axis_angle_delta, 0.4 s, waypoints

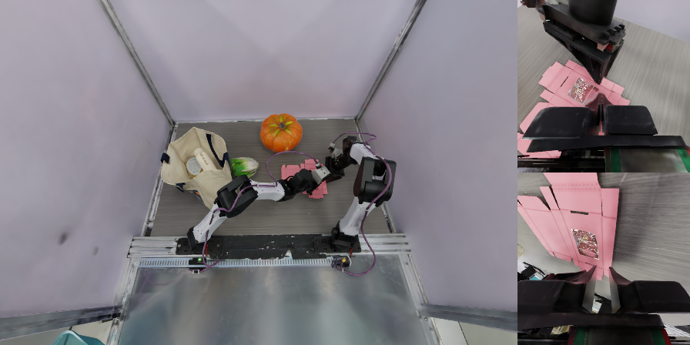R 310 -304 37, 9 37 -92, -4 -92 -38, 25. L 278 -256 51, 42 -82 -39, -89 -46 1, 0. Camera -170 16 951, 50 2 -87, -1 -100 -3

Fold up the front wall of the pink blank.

right position: 0.9 -0.8 0.1; rotation: -0.67 -0.72 -0.18 3.2; gripper: 2.4
left rotation: 0.90 -0.40 0.19 0.3
